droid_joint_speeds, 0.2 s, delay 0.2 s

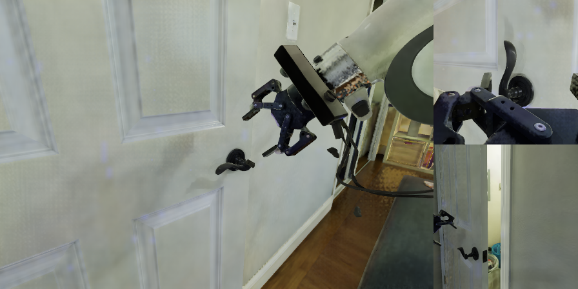R joints 13 10 3 -141 13 198 96, 635 144 228, 72 15 -68, 69 -14 71, 88. Camera 392 528 358, 64 -70 -31, -73 -68 1

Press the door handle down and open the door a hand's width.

[0.00, 0.00, 0.00, 0.00, -0.01, 0.00, 0.01, 0.00]
